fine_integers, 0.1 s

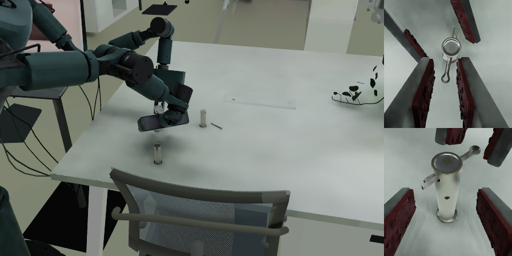R 439 119 35, 1 82 -57, 100 0 1, 42. L 454 143 73, -23 -37 -90, -84 54 0, 14. Camera 181 -1015 754, 27 80 -54, 95 -32 0
43918,11912,3546,-16460,-16449,-8640,4196,45437,14348,7301,13060,-23962,3050,1420

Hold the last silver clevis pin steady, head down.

43843,11330,3854,-16460,-16449,-8640,4202,45876,14661,7773,13221,-23814,3137,1405
